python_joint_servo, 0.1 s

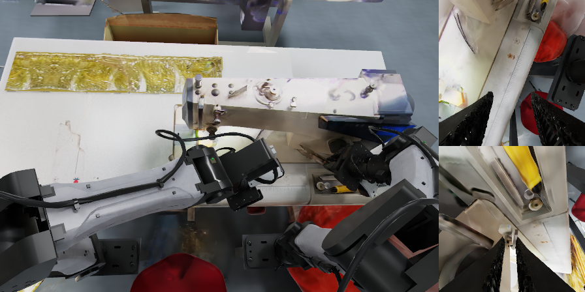R joints -49 81 47 -52 -25 75, 205 -355 65, 35 23 -91, -80 57 -16, 20. L joints -66 93 63 -34 1 2, 151 -123 96, 17 -41 -89, -93 -36 -1, 63. Camera -2 -2 723, 36 -9 -93, -4 -100 9
right.servo_j([-0.849, 1.409, 0.821, -0.914, -0.429, 1.313])
right.gripper.move(0.020)
left.servo_j([-1.157, 1.621, 1.103, -0.588, 0.009, 0.030])
left.gripper.move(0.063)

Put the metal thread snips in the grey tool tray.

right.servo_j([-0.943, 1.580, 0.990, -1.084, -0.460, 0.917])
right.gripper.move(0.000)
left.gripper.move(0.064)
